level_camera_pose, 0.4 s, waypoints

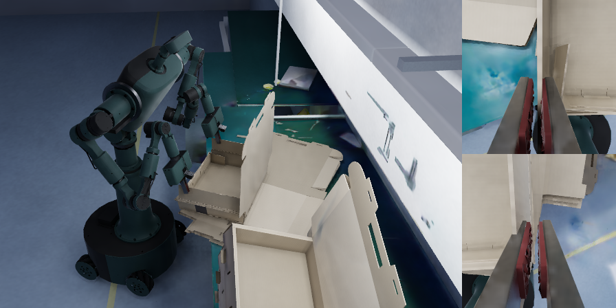R -182 1130 1395, 26 95 -16, -32 -7 -94, 4. L -58 1130 1765, 25 97 -1, -32 7 -94, 4. Camera 1277, 0 56 83, 100 0 0
R454783599526595484468493406004 L486782691525597499468507406004

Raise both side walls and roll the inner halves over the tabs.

R456782603524595480468488406014 L484782688526596504468512406014
